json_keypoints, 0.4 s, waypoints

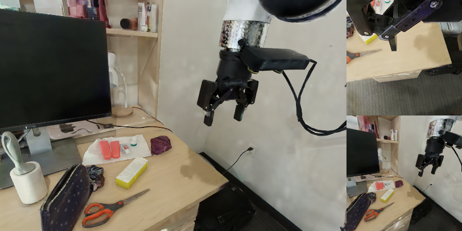R 471 40 311, -2 0 -100, -36 -93 0, 83. Camera 307 412 500, 60 -68 -43, -72 -69 9
{"arm": {"points": [473.7, 39.6, 430.5, 489.8, 88.5, 310.4, 452.7, -8.0, 310.7]}}

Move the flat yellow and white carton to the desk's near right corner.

{"arm": {"points": [625.4, 77.5, 330.5, 660.8, 114.9, 210.4, 586.2, 43.2, 210.6]}}
